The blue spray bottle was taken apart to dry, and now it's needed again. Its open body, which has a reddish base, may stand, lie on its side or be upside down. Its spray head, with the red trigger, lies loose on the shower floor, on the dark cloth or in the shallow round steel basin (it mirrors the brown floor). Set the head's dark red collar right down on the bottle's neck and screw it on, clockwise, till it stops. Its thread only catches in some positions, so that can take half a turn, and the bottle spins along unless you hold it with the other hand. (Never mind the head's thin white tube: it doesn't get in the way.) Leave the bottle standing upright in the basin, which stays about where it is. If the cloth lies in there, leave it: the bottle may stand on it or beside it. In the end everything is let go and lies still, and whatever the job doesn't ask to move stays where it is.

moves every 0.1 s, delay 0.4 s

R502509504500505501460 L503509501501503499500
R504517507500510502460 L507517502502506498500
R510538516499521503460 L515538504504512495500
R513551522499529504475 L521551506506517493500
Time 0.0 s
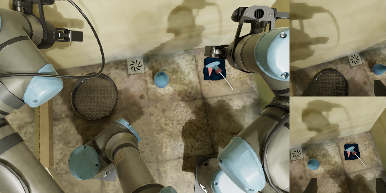C575 R549644320505589545599499490087 L430642336507588547599499488088

R516565527498536505490 L526564507508521491500
R516567528498538506500 L528565508508522491500
R517569528498539506500 L528568507508523491500
R517569529499539506500 L528568507508523491500
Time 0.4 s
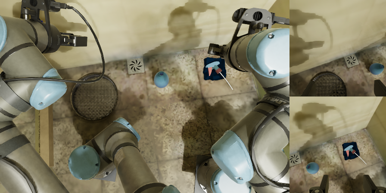C575 R551652324510589544596502474051 L434650337515586548597495478088

R517569528499539506500 L527568507508523491500
R517569528498539506500 L528568507508522491500
R517569528498539506500 L528569507508523491500
R516569528498538506500 L528569506508523490500
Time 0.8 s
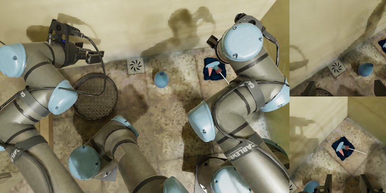C575 R557676334522592534573507432046 L444675340538578549587488451088

R517570530499540507500 L529571507508524490500
R517573530499541507500 L530573507508524490500
R517572530499541507500 L530572506508524490500
R516570529498540506500 L529570506508524490500
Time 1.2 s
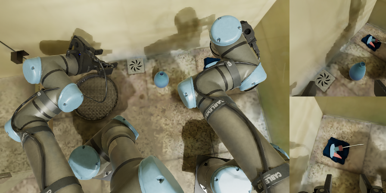C575 R563701344528594519532510406046 L454699342560568542568486428088

R515568529498539506500 L528568506508523491500
R515569529498539506500 L528569506508523491500
R515569528499537506500 L527568506508522491500
R515569528499537506500 L527569506508523491500
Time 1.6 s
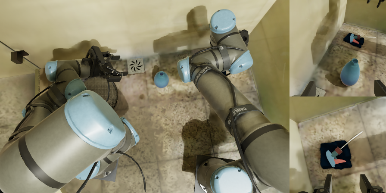C575 R569727355526597504481509402046 L464725345579555527541487410088

R512568522499529504500 L532561504507519492500
R508566516499521503500 L536554503506516494500
R504552507499510502500 L533535500503508496500
R502537503500504501500 L526522500501504498500
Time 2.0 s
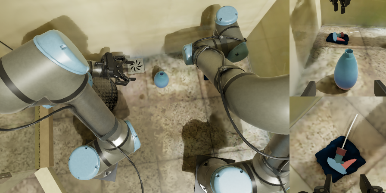C575 R575751365517598491438504422046 L474750347589544508512493401088

R501517501 L514507499
R500508500 L507503500
hold
hold
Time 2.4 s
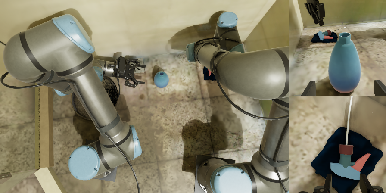C575 R577773370510599486421500439046 L486768348593538495495500400088

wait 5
R504502494500502500500 L508503499
R507505488500503500500 L516506498
R512510479500505500500 L528511496
R514512476500506500500 L534513495
R512518480500505500500 L537514494
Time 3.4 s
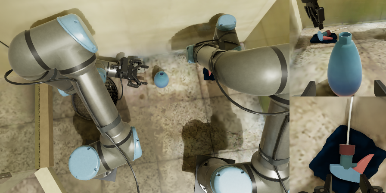C575 R577776370510599487421500439046 L488769348593537495494499400088

R509522487500503500500 L535513495
R504520493 L525510496
R503514495 L516506497
R501508498 L508503499
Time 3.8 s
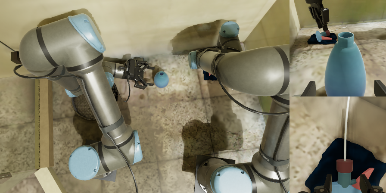C575 R581780363510598486417500444046 L498773347593537495494499400088

R501507499 L506502499
R501503499 L503501499
hold
hold
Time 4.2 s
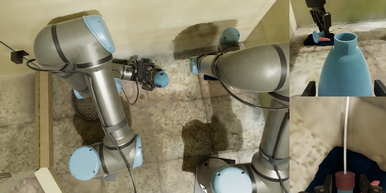C575 R583786360510598486416500445046 L507776346593537495494499400088

hold
hold
R500500501500500501460 L500500500500500500460
R500499501500500501460 L500500500500500500460
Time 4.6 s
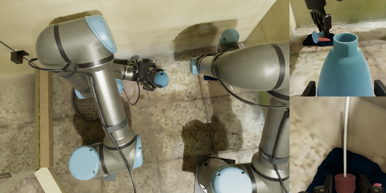C575 R583788360510598485416500445046 L508776345593537494494499400088

R500499501500500500460 L500500500501500500460
R500500500500500500469 L500500500500500500460
R500500501501500500469 L500500500500500500460
R500500500501500500469 L500500500500500500460
hold
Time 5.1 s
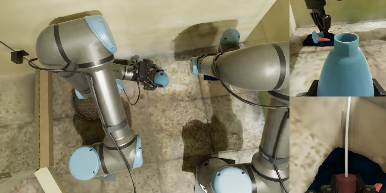C575 R583788360509599485416499445031 L508776345593537494494499400078

hold
hold
hold
hold
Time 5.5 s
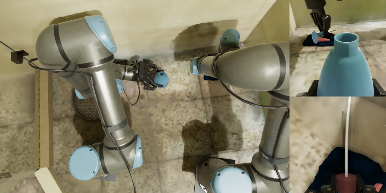C575 R583788360509599486416500446031 L508776345593537495494500400077

R500491501 L498495500
R500481500 L496489501
R499459498500499502490 L491475500
R498444496500498503490 L489466500
R492431490501492511490 L493459493500501500490
R488430485502487517490 L499459487500503500490
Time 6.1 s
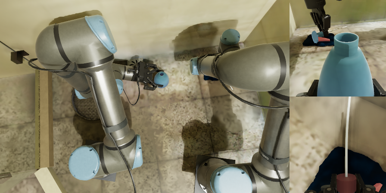C575 R583786360509599486416500446031 L508776345593537495494500400077

R482428476504481527490 L507459477500504500490
R479427472505478530490 L511459472501505500490
R478428470505477532490 L514461469500505500490
R479430471505477531490 L514462470501506500490
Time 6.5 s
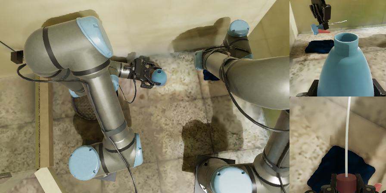C575 R581766358502599487420494441031 L505764344593537494494499400077

R480432472504478530490 L514463471500505500490
R480430473505478530490 L514463471501505500490
R477431472505478530490 L514463471500505500490
R475433471505479530490 L514463471500506500490
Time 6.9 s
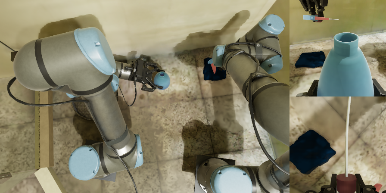C575 R574740348469594488445472421031 L509749334592537488488499401077

R470437468504480528490 L515463472500506500490
R468438468504480527490 L516463473501505501490
R466440466505480527490 L519463477501505501490
R465440467505480528490 L522462480500506500490
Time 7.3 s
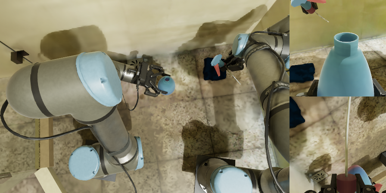C575 R566715337440577480482463409031 L514736323591537482481500402077

R464438464505480528490 L525460483500507500490
R462436463504479529490 L527458484500507500490
R464437463505479528490 L528458485500507500490
R465440465504480528490 L527460486500507499490
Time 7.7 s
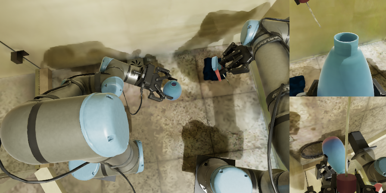C575 R554693325423554466518467407031 L520723314590537476475500403077

R472460472504483523490 L525462486500507500490
R476479477503486519490 L524464486501506500490
R487503488502492510490 L519472490500505500490
R493512494500496505490 L514480493500503500490
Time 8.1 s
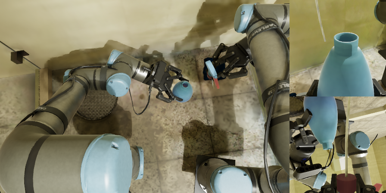C575 R541670311420528447551485415031 L529708308587537468466499406077

R499513499 L506491497
R500506499 L503496498
hold
hold
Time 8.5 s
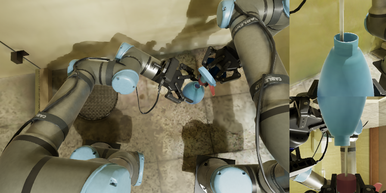C575 R533663304424514436565500424031 L537697304585537462459500409077

hold
R501508500500500501490
R502515500
R501517500
R501513500
R500509500
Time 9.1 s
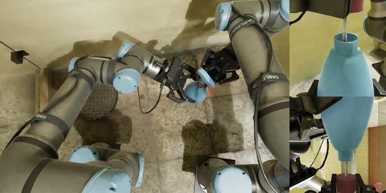C575 R533665304425513435565500424031 L538695303584537461459499409077

R500508500
R500507500
R500506501
R500505501
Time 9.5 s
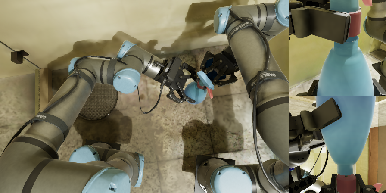C575 R533670304425512435565501424031 L538695303584537461459499409077

R500504501
R500503501
hold
hold
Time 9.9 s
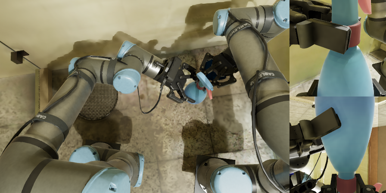C575 R533672303425512435565500424031 L538695303584537461459499409077

hold
R500501501500500501515
R500500501500500501515
R505499506500500501515
R511498510500500500510
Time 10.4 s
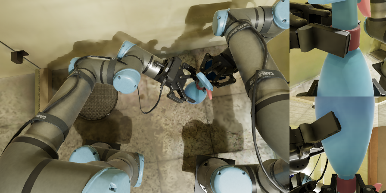C575 R533673303425512435565500424031 L538695303584537461459499409077

R520496517502499500500
R524494519504497499500
R520486517515491498500
R513480510524484496500
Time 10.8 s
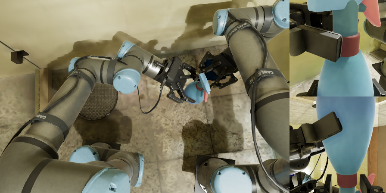C575 R534673305425512435565501424046 L538695303584537461459499409077

R508474506533478495500
R508471505536476494500
R505474502538475494500
R502477499538475494500
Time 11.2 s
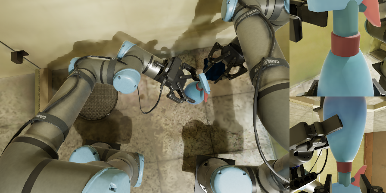C575 R541670311429520432570508429046 L538695303584537461459499409077

R497484495538475494500
R495487493538475495500
R493490491538475495500
R494489492537475494500
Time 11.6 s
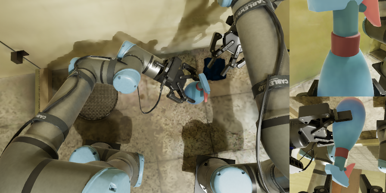C575 R544661312453556432588527461046 L538695303584537461459499409077

R491493491538475494500
R489497489538475494500
R486505487534477495500
R485509488530480495500
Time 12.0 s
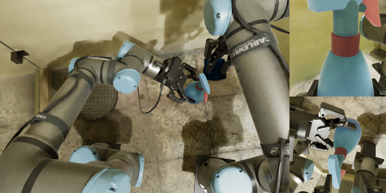C575 R542656309476586456596529505046 L538695303584537461459499409077

R489518492519487497500
R494524496511493498500
R499524499503498499500
R499520499
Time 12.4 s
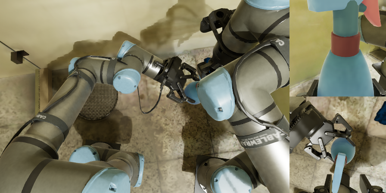C575 R538656306491599494590511542046 L538695303584537461459499409077

R500510500
R500504499
hold
hold
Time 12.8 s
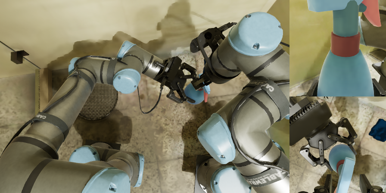C575 R536663304493599507586502551046 L538695303584537461459499409077

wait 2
R500502501498510500500
R499504501497520499500
R499505501495528499500
R498504501496527499500
R499502501497517499500
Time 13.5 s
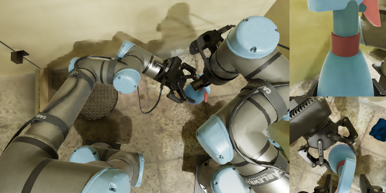C575 R536665304493600507586502550046 L538695303584537461459499409077

R499501501499507500500
hold
hold
hold
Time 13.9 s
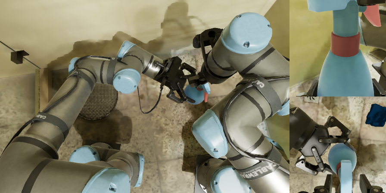C575 R535667304496600504597503522046 L538695303584537461459499409077

R500501500500500500460
R500500500500500500460
R500500500500500500460
R500500500500500500471
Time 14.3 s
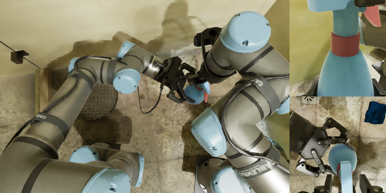C575 R535666304496600504598503519046 L538695303584537461459499409077

R500500500500500500484
R500500500500500500484
R500500500500500500484
hold
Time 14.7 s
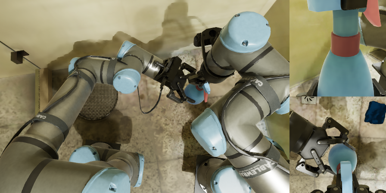C575 R535667304496600504598503519016 L538695303584537461459499409077

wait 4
R500500500498507499490
R500500501496513499490
R500501501496518500490
R500501501498518500490
R500500500499518500490
R500500500499518500490
